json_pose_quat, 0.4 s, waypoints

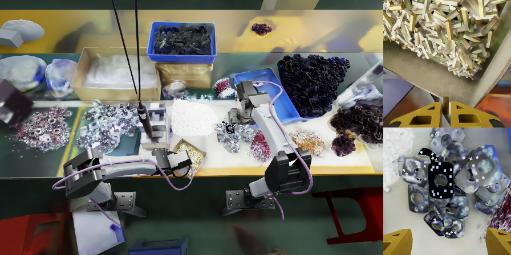R 313 -261 166, 25 0 -97, 1 -100 0, 53. L 177 56 56, 49 4 -87, -83 34 -45, 3. Camera -123 -38 952, 46 -1 -89, -1 -100 1
{"right": {"position": [0.313, -0.261, 0.166], "rotation": [0.001, 0.992, 0.003, 0.125], "gripper": 0.053}, "left": {"position": [0.177, 0.056, 0.056], "rotation": [0.218, -0.559, 0.789, -0.132], "gripper": 0.003}}

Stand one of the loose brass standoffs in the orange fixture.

{"left": {"position": [0.185, 0.082, 0.065], "rotation": [0.244, -0.404, 0.879, -0.066], "gripper": 0.000}}
